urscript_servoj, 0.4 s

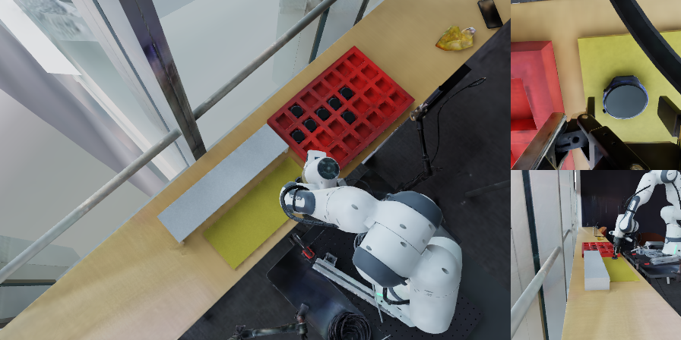R joints 30 25 -23 -142 55 171 -42, 478 -24 36, 14 -1 -99, 5 100 0, 65. Camera 341 362 1466, 20 -19 -96, -67 -74 1
servoj([0.5231, 0.4382, -0.4044, -2.4753, 0.9686, 2.9833, -0.7344])
rq_move(67)

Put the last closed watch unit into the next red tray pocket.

servoj([0.4763, 0.4489, -0.3618, -2.4616, 0.9817, 2.9877, -0.8171])
rq_move(69)
